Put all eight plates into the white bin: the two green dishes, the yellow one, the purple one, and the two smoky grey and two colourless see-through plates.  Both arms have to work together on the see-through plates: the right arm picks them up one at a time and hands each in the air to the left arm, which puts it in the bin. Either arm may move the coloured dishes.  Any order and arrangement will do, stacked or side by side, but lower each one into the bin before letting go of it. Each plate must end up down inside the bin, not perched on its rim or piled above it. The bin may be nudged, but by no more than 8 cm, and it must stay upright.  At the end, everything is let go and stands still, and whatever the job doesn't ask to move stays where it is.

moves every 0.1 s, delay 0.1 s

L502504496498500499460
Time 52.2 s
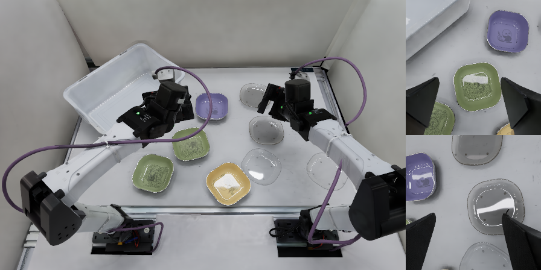C559 R559670379494559580595529486083 L475654367498555583599490509083

L504508492496500497460
L509517482491500494469
L512525474486499491495
L516531466483500489500
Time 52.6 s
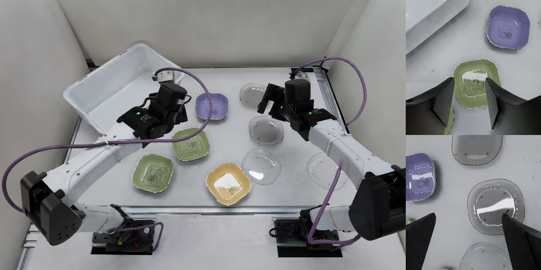C559 R559670379494559580595529486083 L475656365499559581599488510042

L519533461481500488500
L519534459480499487500
L519532459480498486500
L520531459480498486500
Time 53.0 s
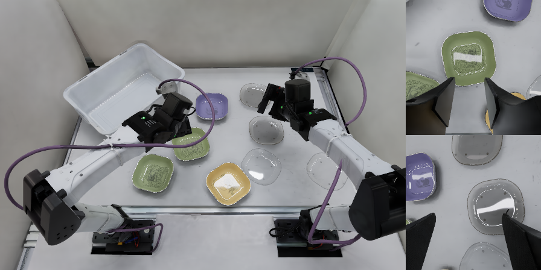C559 R559670379494559580595529486083 L480666356505572569597481512040

L520531459480498486500
L521529459480498486500
L521528459480498486500
L521527459480497486500
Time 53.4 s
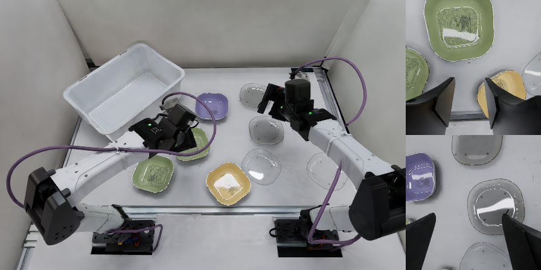C559 R559670379494559580595529486083 L485676345513583555595473518040

L521527459480497486500
L522526459479497486500
L523523462481498486500
L521514473486498488500
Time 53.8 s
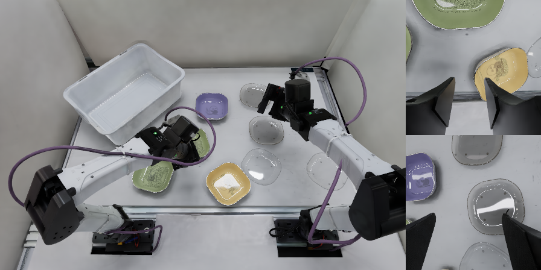C559 R559670379494559580595529486083 L489685333521590537591469526040

L520512477488498489500
L519510481490498490500
L517512482490499491500
L515511483491499492500
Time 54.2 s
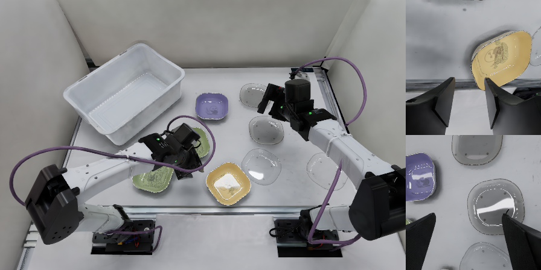C559 R559670379494559580595529486083 L492690326527592527588465532040

L514507488493499493500
L513505490495499494500
L512504491496500495500
L511505491496500496500
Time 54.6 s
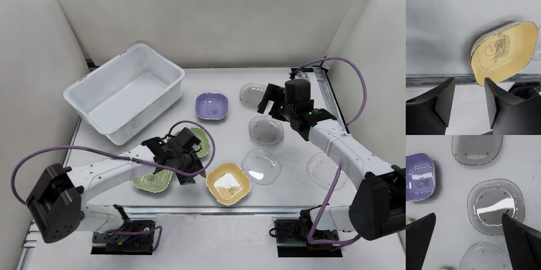C559 R559670379494559580595529486083 L494693322531593521586463535040

L509506490495500496500
L509506490495500496500
L508506491496500496500
L508503494497500497500
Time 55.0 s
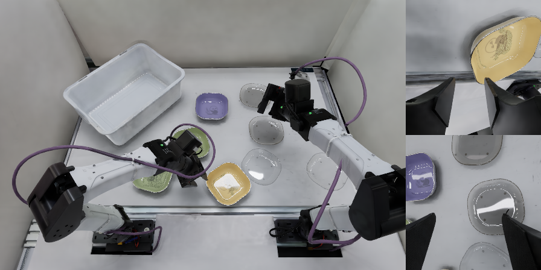C559 R559670379494559580595529486083 L495694320533593518585463537040

L507501496498500497500
L507500497
L506500498
L505500498
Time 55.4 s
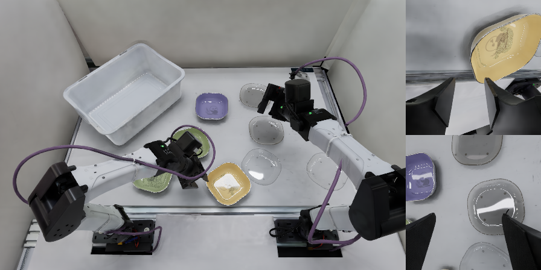C559 R559670379494559580595529486083 L496695319534593516584462538040

L504500498
L502501498
L501501498
hold
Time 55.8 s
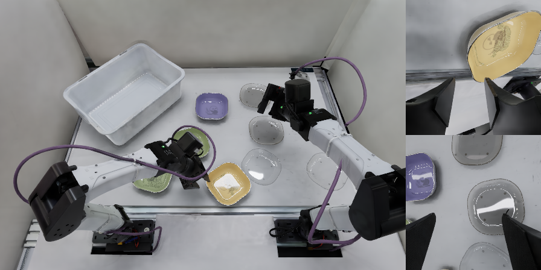C559 R559670379494559580595529486083 L497695319536592516584461538040

hold
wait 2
L505506498
L510513496
L513520497
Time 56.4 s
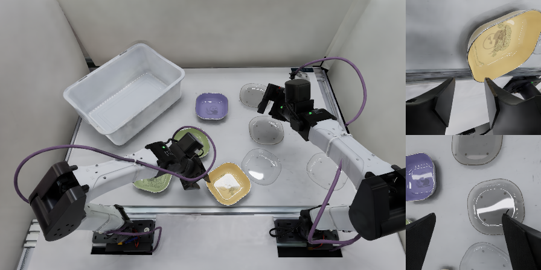C559 R559670379494559580595529486083 L498696318536592515584461538040

L513521501
L511516505
L510512508503498498500
L508509508503499498500
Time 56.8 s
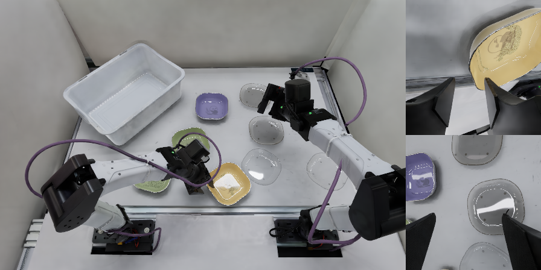C559 R559670379494559580595529486083 L501703316535593512585463538040

L506509507503499499500
L504509507
L503508506
L503508506
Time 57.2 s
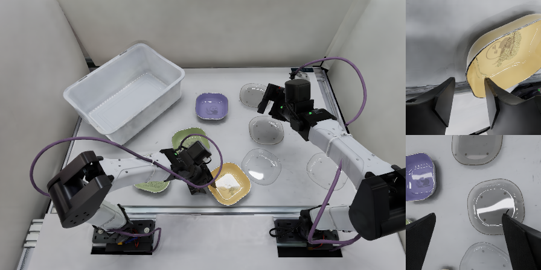C559 R559670379494559580595529486083 L503706317536592513584462538040

L503508506
L502505505
L501503504
L500500504
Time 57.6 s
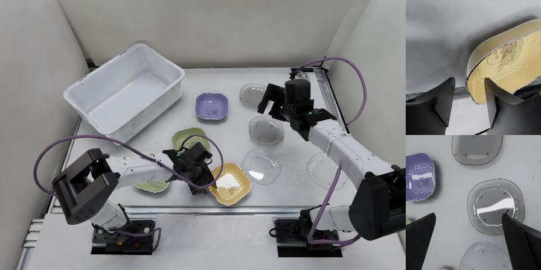C559 R559670379494559580595529486083 L504708318536592513584461538040

L499500504
L499500503
L498500503
L498500503
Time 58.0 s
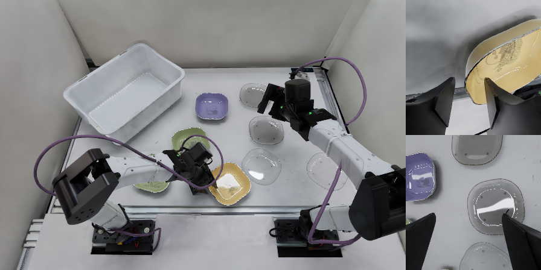C559 R559670379494559580595529486083 L504708318537592514584461537040

L499500503
L499500502
hold
hold
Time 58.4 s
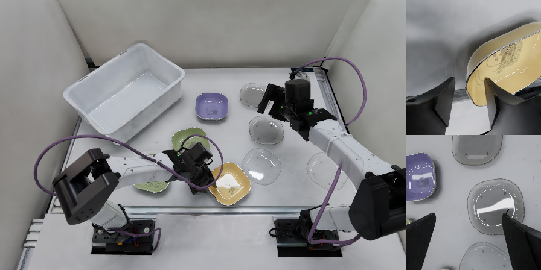C559 R559670379494559580595529486083 L504708318536592515584461538040

hold
hold
L501499500500500500460
L501499500500500500460
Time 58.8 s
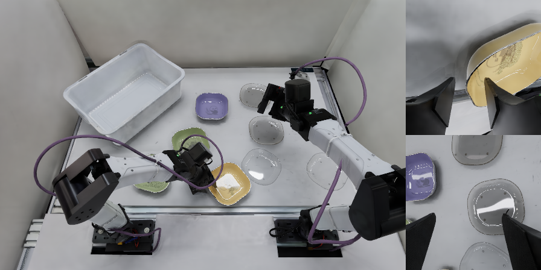C559 R559670379494559580595529486083 L504708318536592515584461538033

L501499500500500500475
hold
hold
hold
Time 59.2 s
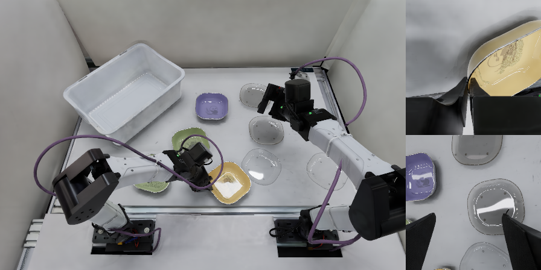C559 R559670379494559580595529486083 L504708318536592515584461538005

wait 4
L498490503500499499496
L496480506
L488469516500495498496
L482458527501492497496
L479456536503490495496
L478459537503491495496
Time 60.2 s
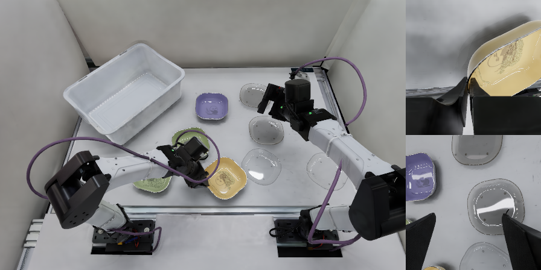C559 R559670379494559580595529486083 L499703323534593517582462543005

L478465532502492495496
L477469530501493495496
L478468531502493495496
L480467531503494494496
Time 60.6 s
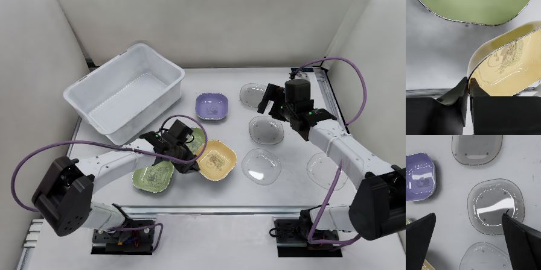C559 R559670379494559580595529486083 L491695333532592523575460553005

L488471523503497494496
L490473520503497494496
L491475517502498494496
L491475519503498494496
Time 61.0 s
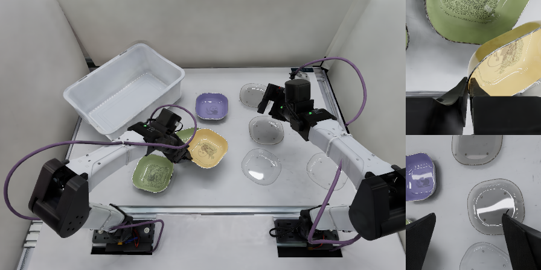C559 R559670379494559580595529486083 L485690341531591527571459558005

L493476519503498494496
L495478516503499494496
L497480512503500494496
L498481512503500495496
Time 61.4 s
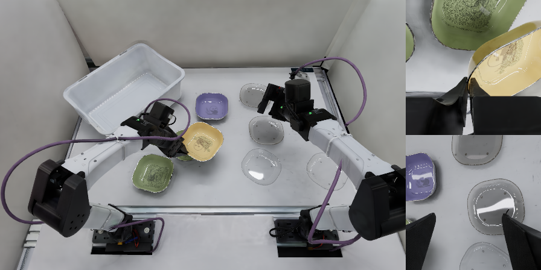C559 R559670379494559580595529486083 L481687345532590529567457560005

L498482511503500495496
L499481512503500495496
L499482512503499495496
L499482512503499495496
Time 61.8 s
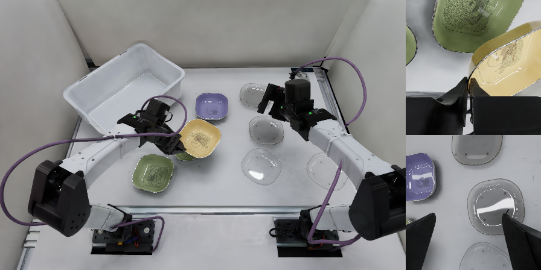C559 R559670379494559580595529486083 L479685347531590530566457562005

L500484510503500495496
L502486508502501495496
L503487507502501495496
L504487506502502495496
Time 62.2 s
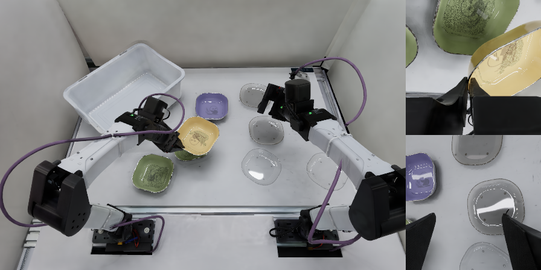C559 R559670379494559580595529486083 L478684348531590531565456563005

L504488506503502496496
L504488506503501496496
L503490506502501496496
L503492504502501497496
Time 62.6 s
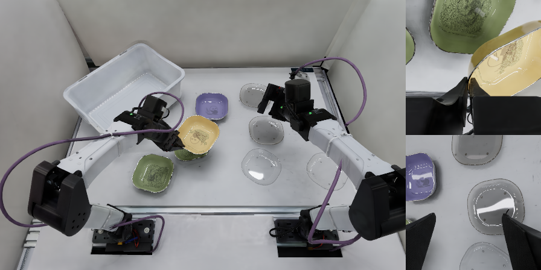C559 R559670379494559580595529486083 L479683349533589531564455562005

L502495503
L501498501
hold
hold
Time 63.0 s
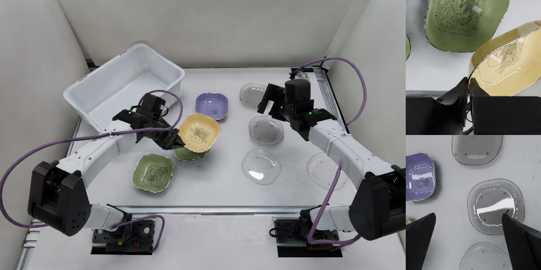C559 R559670379494559580595529486083 L479682350535588531564453561005

hold
L497497505501498500496
L494495509501497499496
L485489519502494499496
L479484527502492498496
L474481531501491499496
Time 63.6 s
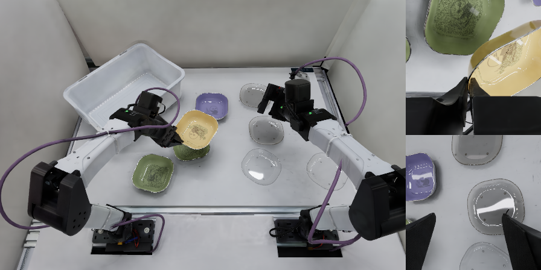C559 R559670379494559580595529486083 L477679353535587535561451562005

L473485530499492499496
L473490527497492499496
L473493525496492499496
L473493525496492499496
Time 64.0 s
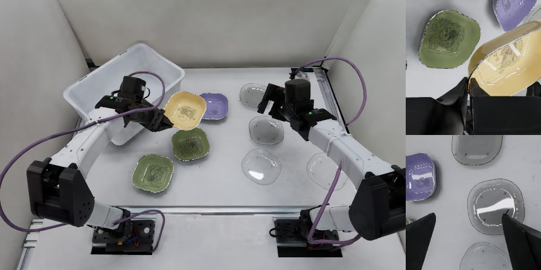C559 R559670379494559580595529486083 L468671365533584543552446566005

L474491526496492499496
L474492527497492498496
L473493527496492498496
L473496527496492498496
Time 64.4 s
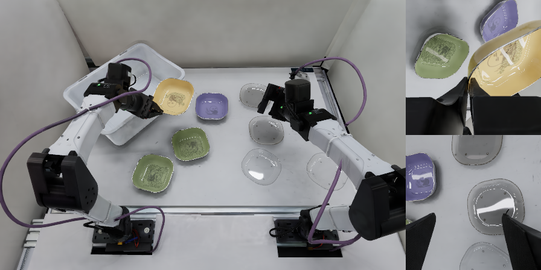C559 R559670379494559580595529486083 L459666375530583547544444570005

L472497528496492498496
L472501528496492498496
L472503529496491498496
L472507529495491498496
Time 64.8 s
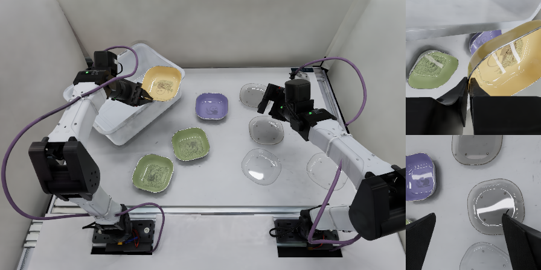C559 R559670379494559580595529486083 L449662386527582551537442573005

L472510530495491498496
L473516530495491498496
L473521530494490498496
L476529528493490499496
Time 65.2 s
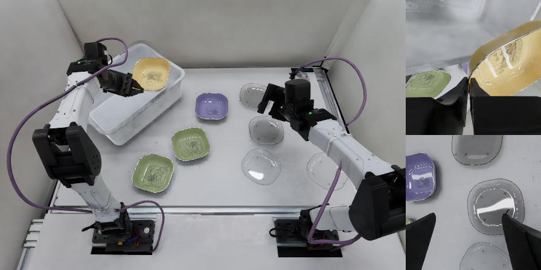C559 R559670379494559580595529486083 L440663397523582553530443576005

L477533528493490500496
L480540524493491502496
L480544523493491504496
L482547522494491506496
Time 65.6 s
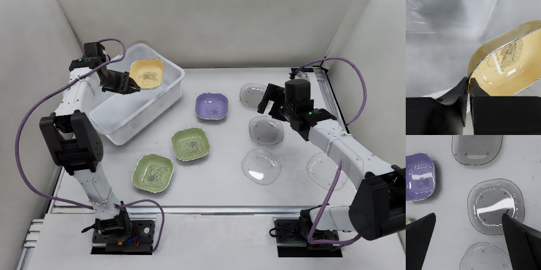C559 R559670379494559580595529486083 L434672404520585549525447581005

L483547522495491507496
L484548520495492508496
L486548519496492508496
L489536514497494506496
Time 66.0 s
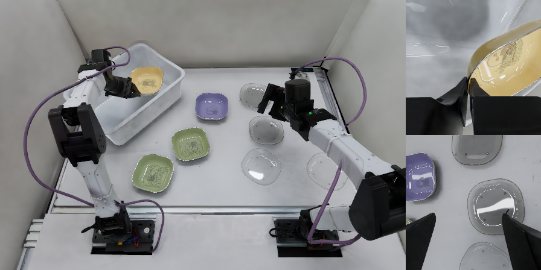C559 R559670379494559580595529486083 L430685409514588545524453585005

L491534511497494505496
L494531508497495505496
L495532507496495505496
L496530504496496504496
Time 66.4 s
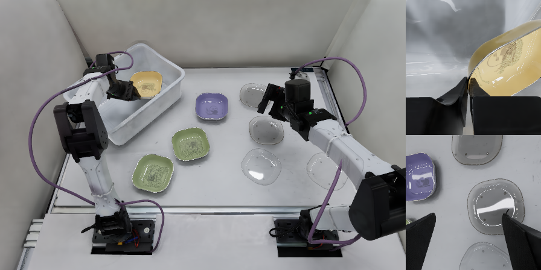C559 R559670379494559580595529486083 L428693412509590543523456587005

L498529501495496503496
L500525500495497502496
L500524499495497502496
L501525498495497502496
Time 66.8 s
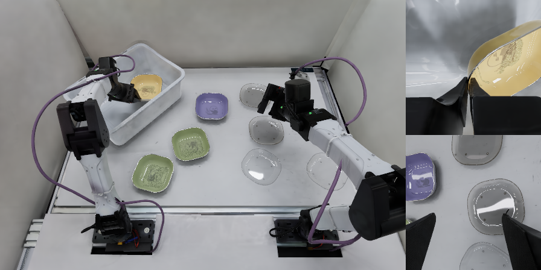C559 R559670379494559580595529486083 L427697412508591541523458588005

L501524498495497502496
L501523498495497502496
L502523498495498501496
L502523497495498501496
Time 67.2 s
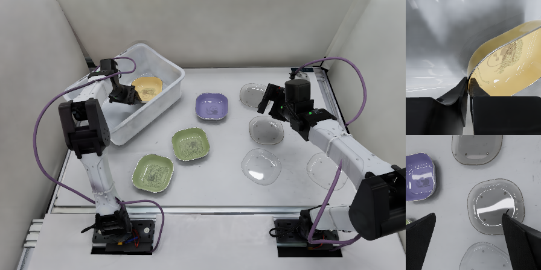C559 R559670379494559580595529486083 L427701412508591540522460589005

L501520498495498502496
L501515498496498502496
L501513498497498502496
L501511499497498502496
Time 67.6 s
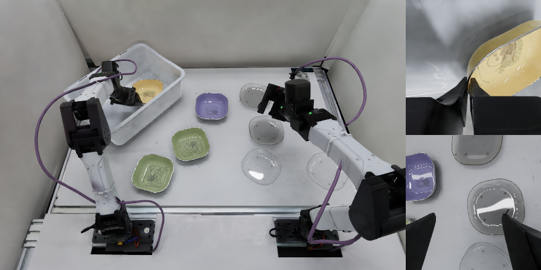C559 R559670379494559580595529486083 L427703412508592538522461590005

L501511499497498502496
L501510499497498502496
L501508499
L500503499
